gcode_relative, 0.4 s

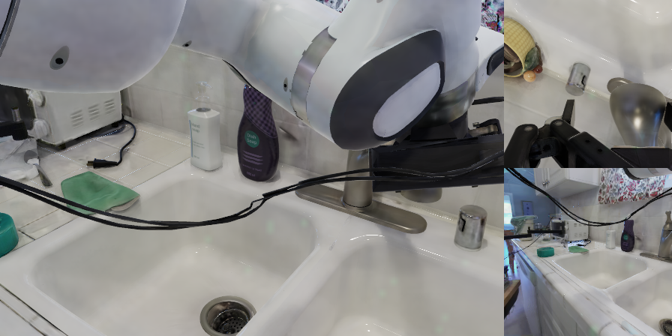R 822 -76 181, 51 19 -84, -68 69 -25, 88. Camera 370 -400 465, 43 78 -46, 88 -48 0

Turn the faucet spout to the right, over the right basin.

G91 G1 X-28.2 Y-8.7 Z43.5 A0.0 B0.1 C0.1 S87.8
